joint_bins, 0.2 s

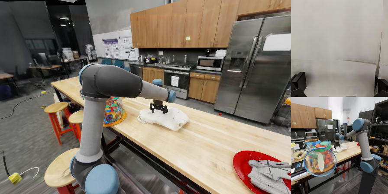R joints -188 -68 96 -119 -90 -9, 617 43 27, 0 0 -100, 2 -100 0, 85. Camera -133 -303 588, 77 47 -43, 50 -87 -6

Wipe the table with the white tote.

125 127 130 128 128 125 254
